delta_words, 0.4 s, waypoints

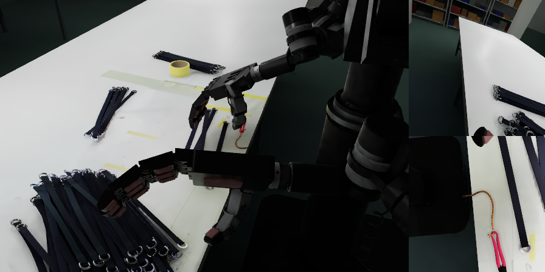R 82 597 935, -57 62 -53, -10 59 80, 117, tips -37 84 167, 69 210 227, 65 238 202, 64 257 170. L -20 495 410, -54 82 20, 75 35 57, 122, tips -34 -91 164, 69 -223 214, 65 -250 188, 62 -267 155. Camera 704, 0 57 82, 100 0 0

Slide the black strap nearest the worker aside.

R right 21 up 4 near 111 tipnear 5 ccw 11 tipright 8t500500500i500500500m500500500r499500500 Li500500500r499500500
